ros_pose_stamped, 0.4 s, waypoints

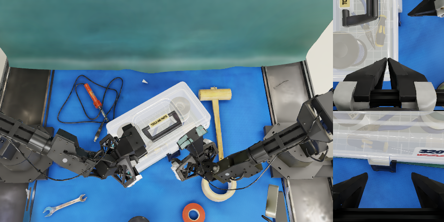R -22 -74 82, 48 42 -77, 60 -80 -6, 65. L -54 73 158, 30 -48 -82, -86 -52 -2, 0. Camera -282 2 1018, 40 -2 -91, -2 -100 2
right_pose: {position: {x: -0.0225, y: -0.0741, z: 0.0823}, orientation: {x: -0.896, y: -0.289, z: -0.310, w: 0.132}}
right_gripper: {position: 0.0650}
left_pose: {position: {x: -0.0537, y: 0.0733, z: 0.1581}, orientation: {x: 0.830, y: -0.472, z: 0.262, w: 0.138}}
left_gripper: {position: 0.0000}

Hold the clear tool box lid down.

right_pose: {position: {x: -0.0283, y: -0.0661, z: 0.0630}, orientation: {x: -0.893, y: -0.287, z: -0.320, w: 0.134}}
right_gripper: {position: 0.0660}
left_pose: {position: {x: -0.0507, y: 0.0731, z: 0.1544}, orientation: {x: 0.834, y: -0.469, z: 0.260, w: 0.133}}
